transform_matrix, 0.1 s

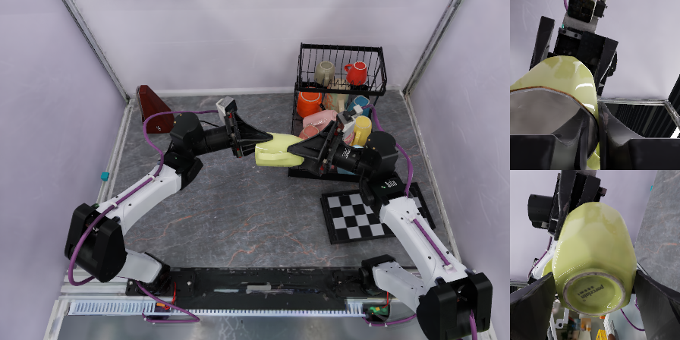R 251 -83 328, 46 89 -3, 20 -14 -97, 77. L 275 -17 359, 23 -97 6, 10 8 99, 8. Camera -154 -20 965, 49 5 -87, 1 -100 -5
right matrix: 0.864 0.202 0.462 0.251 -0.442 -0.138 0.887 -0.083 0.242 -0.970 -0.030 0.328; gripper: 0.077
left matrix: 0.968 0.103 0.228 0.275 0.220 0.082 -0.972 -0.017 -0.119 0.991 0.056 0.359; gripper: 0.008

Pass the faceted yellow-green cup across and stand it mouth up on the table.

right matrix: 0.856 0.229 0.463 0.251 -0.443 -0.137 0.886 -0.083 0.267 -0.964 -0.016 0.333; gripper: 0.035
left matrix: 0.966 0.104 0.237 0.278 0.230 0.075 -0.970 -0.017 -0.119 0.992 0.049 0.362; gripper: 0.000
